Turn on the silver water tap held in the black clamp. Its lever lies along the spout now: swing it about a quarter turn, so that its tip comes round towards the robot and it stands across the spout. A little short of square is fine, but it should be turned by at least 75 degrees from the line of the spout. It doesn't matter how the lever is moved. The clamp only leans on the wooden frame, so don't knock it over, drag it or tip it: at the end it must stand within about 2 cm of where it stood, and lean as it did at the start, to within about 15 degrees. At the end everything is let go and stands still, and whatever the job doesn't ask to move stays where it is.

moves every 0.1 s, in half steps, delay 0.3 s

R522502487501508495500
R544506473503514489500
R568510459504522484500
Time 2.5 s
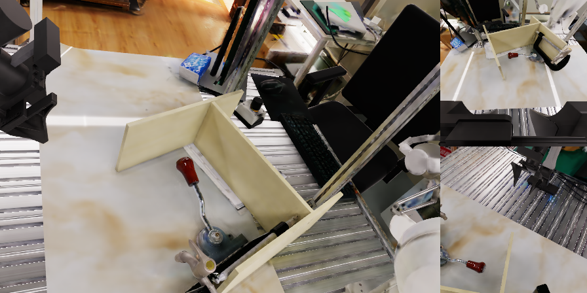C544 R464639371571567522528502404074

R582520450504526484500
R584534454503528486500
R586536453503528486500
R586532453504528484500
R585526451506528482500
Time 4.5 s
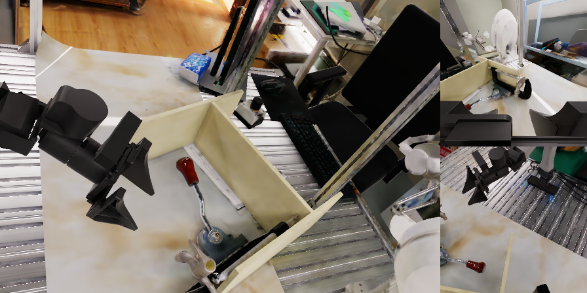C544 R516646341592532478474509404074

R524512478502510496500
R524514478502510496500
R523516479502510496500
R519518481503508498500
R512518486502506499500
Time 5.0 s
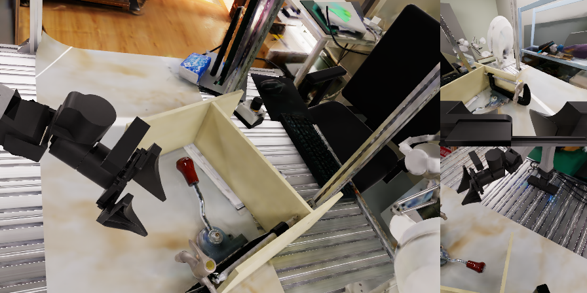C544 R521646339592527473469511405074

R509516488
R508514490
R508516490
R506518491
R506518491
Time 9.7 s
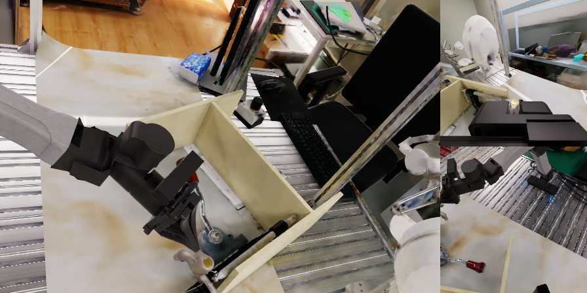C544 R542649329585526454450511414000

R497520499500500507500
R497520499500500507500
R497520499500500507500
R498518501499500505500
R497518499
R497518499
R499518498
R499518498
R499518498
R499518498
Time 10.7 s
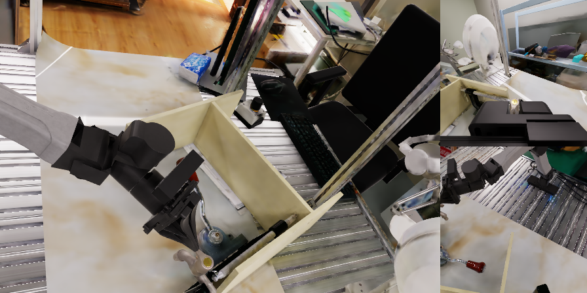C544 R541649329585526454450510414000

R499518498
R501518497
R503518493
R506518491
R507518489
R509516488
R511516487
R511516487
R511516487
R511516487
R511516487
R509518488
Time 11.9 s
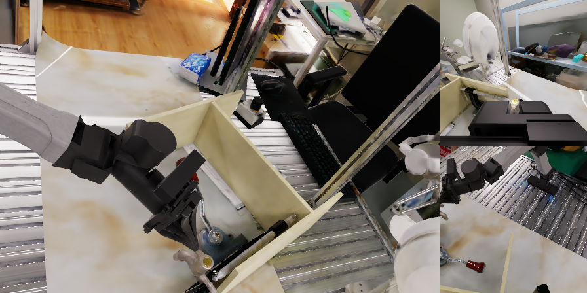C544 R541649329585527454450509414000

R506518491
R504518495
R502518496
R502518496
R502518496
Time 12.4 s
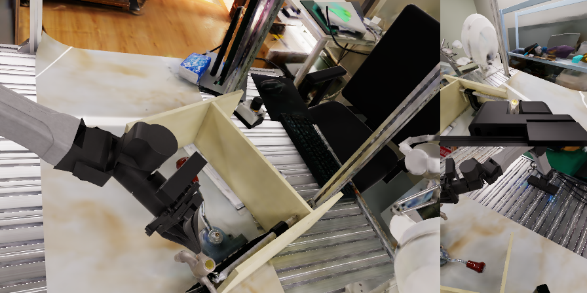C544 R542649328585526454450510414000

R502518496
R502518496
R501518497
R501518497
R501518497
R499508498
R500498500
R498494501
R496488500
R496486500501498502540
R496486500503500501540
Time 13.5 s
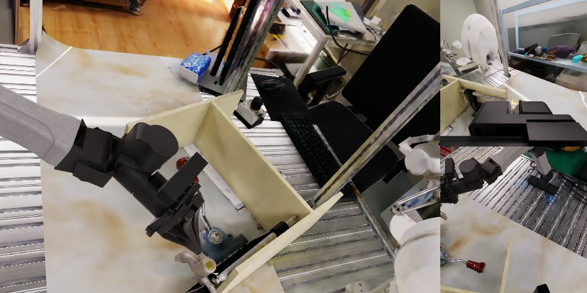C544 R543649327585526454450509414000

R499488503502500499540
R505492523503496498540
R510500532502500496528
R515506540503502498517
R520508549504498495500
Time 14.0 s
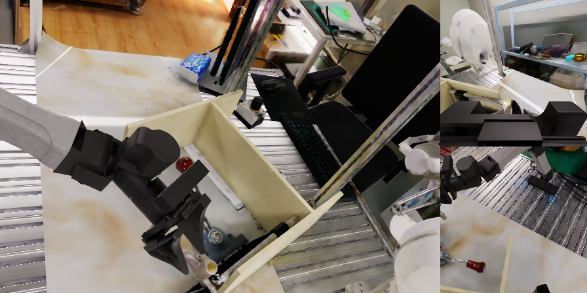C544 R541649322581528448445506417051

R520514549502500496500
R519520551503498498500
R520526553503498498500
R519526554504494500500
R517530555505492501500
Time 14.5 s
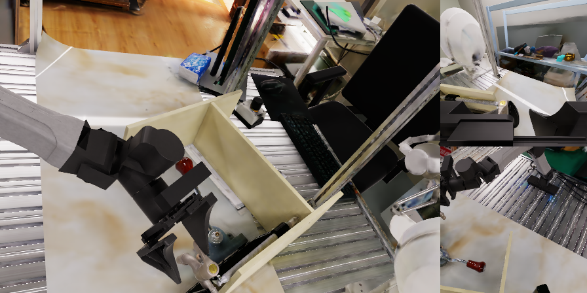C544 R540649320576527441437505422072

R516530553504494502500
R522474540504496484500
R527416526505498469500
R537378519505500455500
R542366519505500450500
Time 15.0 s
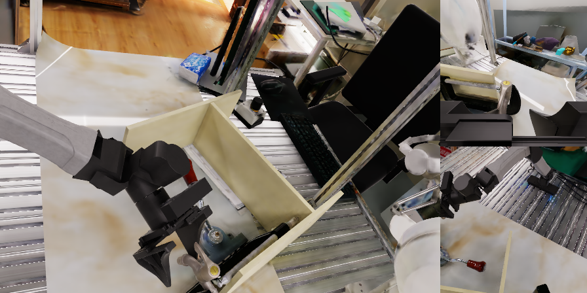C544 R539667325570540441437494422073

R542366519505500450500
R542366519505500450500
R541368513505500450500
R541370513504500453500
R539376511503500454500
R537398511502500461500
R528434508503498470500
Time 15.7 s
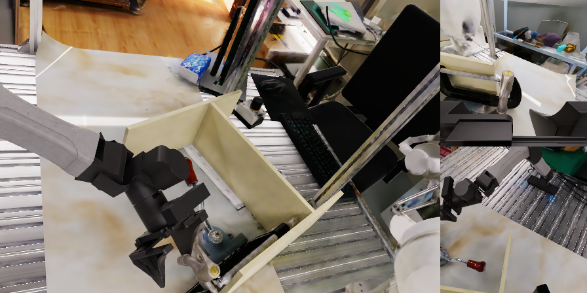C544 R538668326569542441438492422073

R521476504501498483500
R512508500501498495500
R506522499
R502526499
R502528499
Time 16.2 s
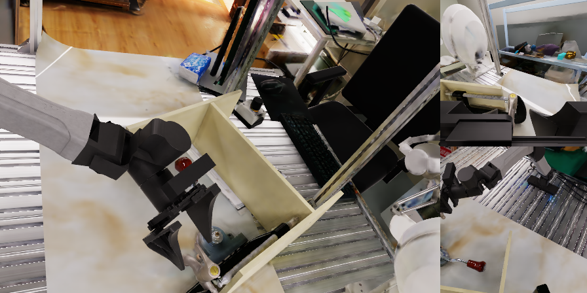C544 R542651327576528441437506422073

R500530500500500507500
R500530500500500507500
R500530500500500507500
R499528498499500505500
R499524498
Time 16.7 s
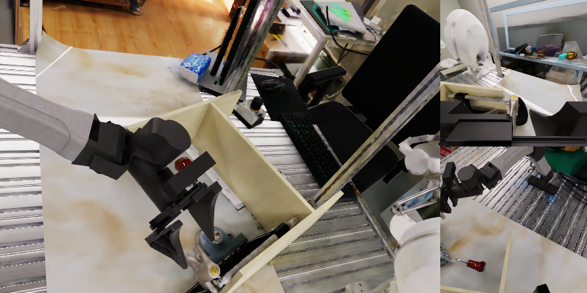C544 R543650328576527441438507422073

R500514500
hold
R500494500
R502490499
R502490499
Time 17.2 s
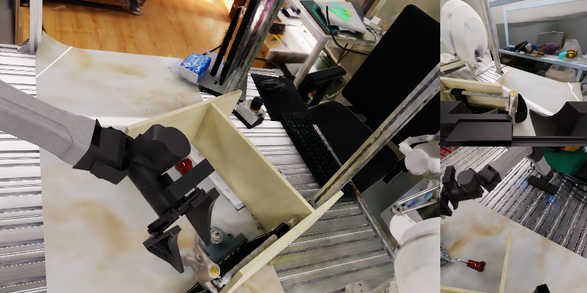C544 R543655328575530441438505422073

R500490500
R500492500
R500492500
R500492500
R500492500
R500492500
R486490508500498500500
R475486517500496500500
R454482532500484500500
R442466551499474498500
R441446568500462493500
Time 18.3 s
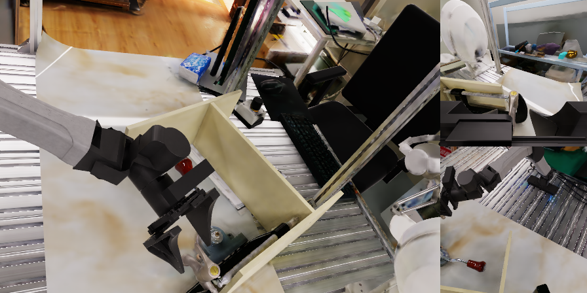C544 R543656328575530441438505422073

R447430579502456487500
R463436569502460487500
R465452573501460490500
R462468577500460493500
R458484577499460498500
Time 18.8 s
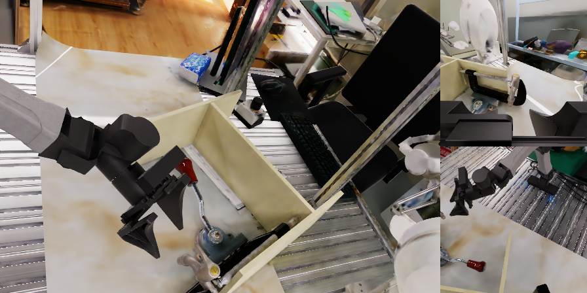C544 R530657336582534455451501413073

R457488584499458498500
R461486587500458496500
R464486580500460496500
R465494582500460496500
R468502582500458496500
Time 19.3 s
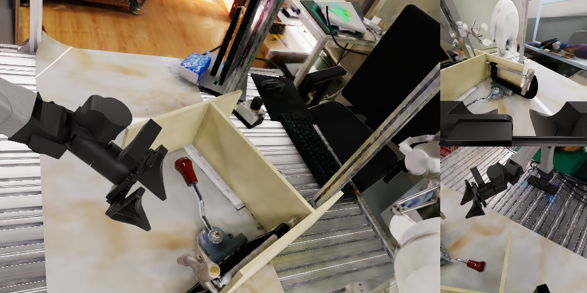C544 R522657349591534475473501404073

R469506577500462496500
R473508579501460497500
R476502576501460495500
R480496571501462495500
R486488550501472495500
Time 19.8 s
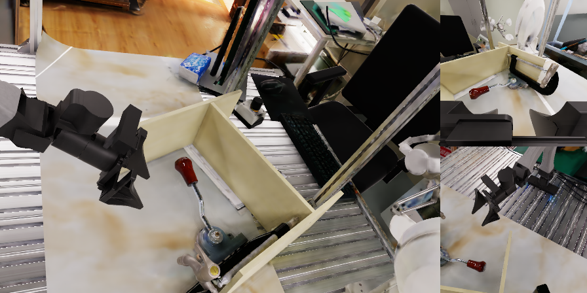C544 R515662363593537498497501400073

R489482547501472495500
R490480541501472495500
R487482541501472497500
R488484538501474497500
R487486533501478497500
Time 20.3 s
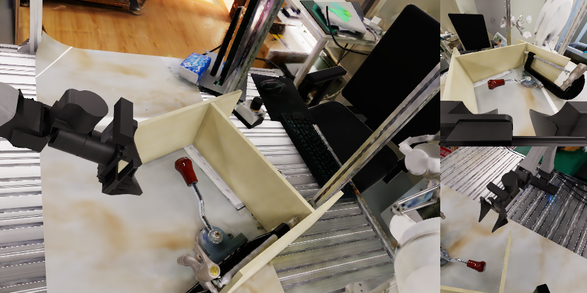C544 R513665373592537516516501401073

R488484531501476497500
R490484530500474500500
R490484530500470500500
R492482526500472500500
R494482520500480500500
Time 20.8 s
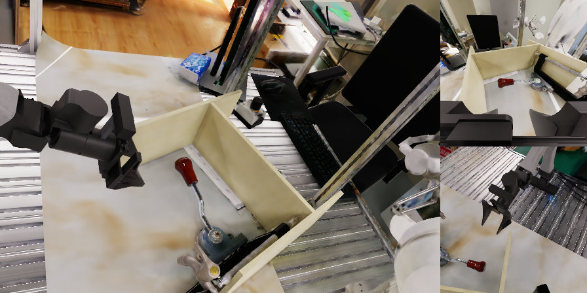C544 R511664378589537529530502405073

R498484508500488500500
R498488501
R501490497
R501490495
R501490495
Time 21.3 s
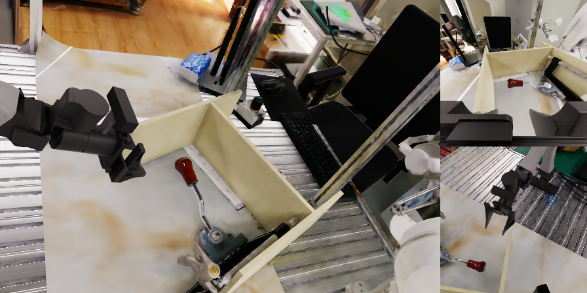C544 R510663383584536541543502410073

R501490495
R500492496
R499494498
R499494498
R500492500
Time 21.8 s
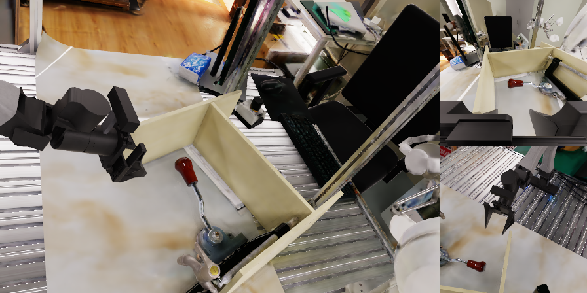C544 R510663383584536541544502410073

R500490500
R500490500
R498490508
R493492516
R489496521
R487500522
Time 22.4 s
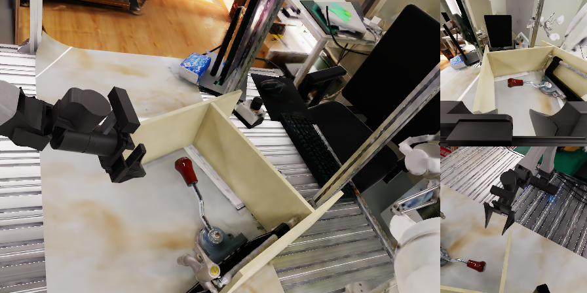C544 R510663383583537541544502410073

R487504524
R486508523
R490512518
R490514515
R492514514
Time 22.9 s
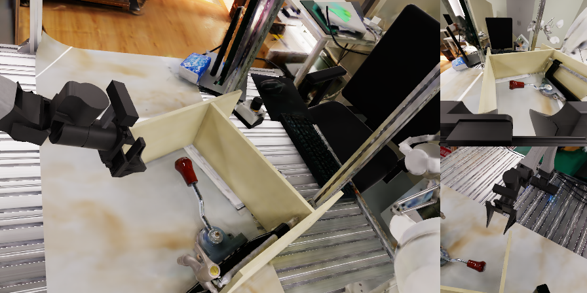C544 R509661385584535542544501410073

R492514514
R491514517
R491514517
R493514516
R493514516
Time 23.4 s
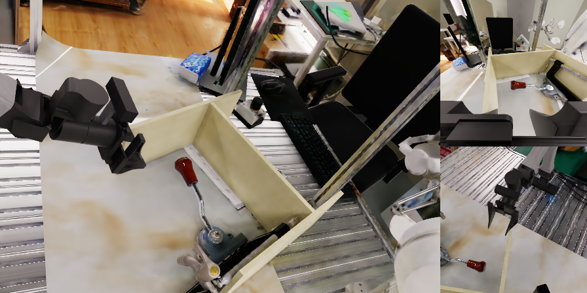C544 R509660386584536541544501410073

R495514515
R495514515
R496514512
R496514512
R496514512
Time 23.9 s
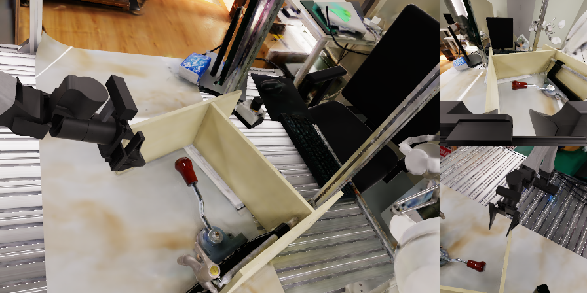C544 R508660388584536541544501410073

R496514512
R496514512
R496514512
R496512512
R496512512
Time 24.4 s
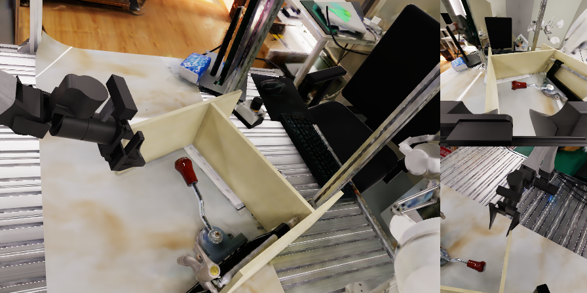C544 R508661388585536540542501409073

R496512512
R495512510
R495512510
R495512510
R495512508
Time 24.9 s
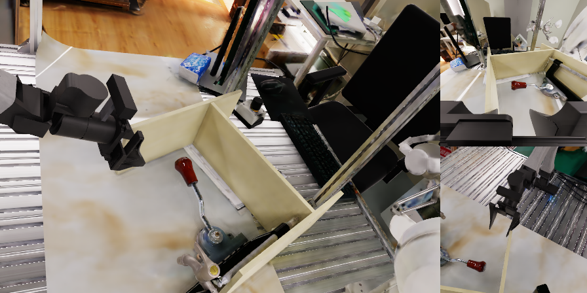C544 R508661388585536539541501409073

R495512508
R495512503
R494512501
R494510501
R496510500
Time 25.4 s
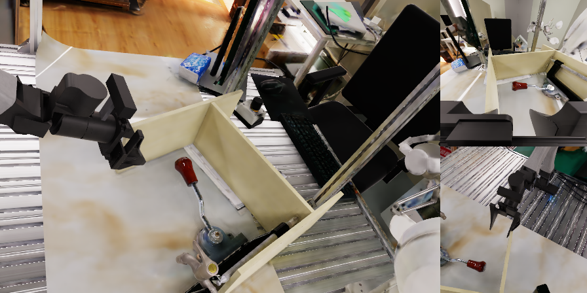C544 R509661389585535539542501409073

R496510500
R496510500
R496510500
R496510500
R496510500
R496510500
R496510500
R496510500
R496508500
R497508499
R496508498
R496506498
R498504497
R498504497
R498502497
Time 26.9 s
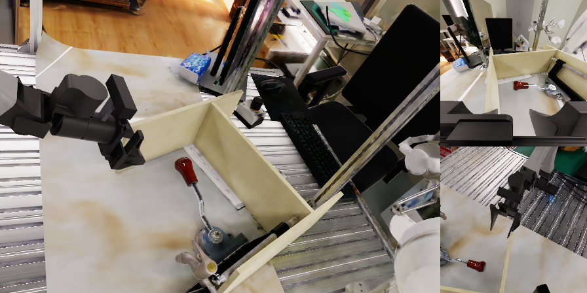C544 R508661389584535541543502410073

R498502497
R498502497
hold
hold
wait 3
R502498499
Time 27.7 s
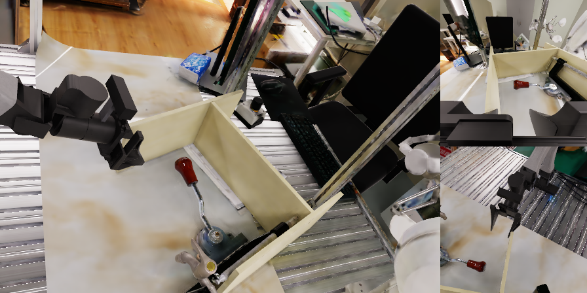C544 R508662389584536541543502410073

R501498502
R502496503
R504490507
R510488497501506495500
R512488486501508495500
R516486457501522495500
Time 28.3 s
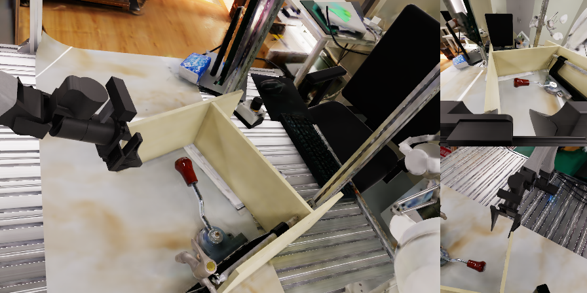C544 R507663389583538541543502410073

R524480432502536492500
R534464405504546488500
R546438386503554482500
R553416384503554475500
R561400377503558470500
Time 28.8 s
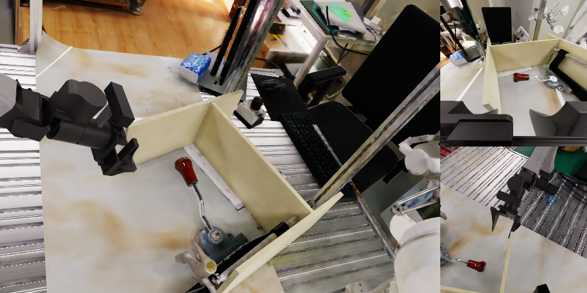C544 R504668387582544538540503409073

R554398404502546468500
R558388402504546467500
R554386423503538466500
R559378415504540465500
R555378429503534463500
